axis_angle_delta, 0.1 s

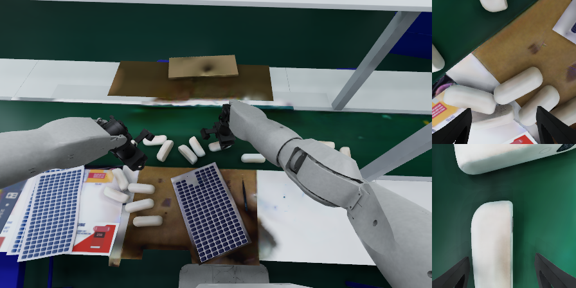R 663 28 32, -6 19 -98, 95 30 0, 61. L 503 350 149, 1 -1 -100, -64 -77 0, 60. Base. Head 0 60. Camera 163 60 874, 50 -1 -86, 0 -100 1

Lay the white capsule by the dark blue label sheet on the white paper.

right position: -0.1 0.0 -0.6; rotation: -0.26 0.86 -0.43 0.1; gripper: 6.0
left gripper: 6.2
base: 0.0 0.0 0.0
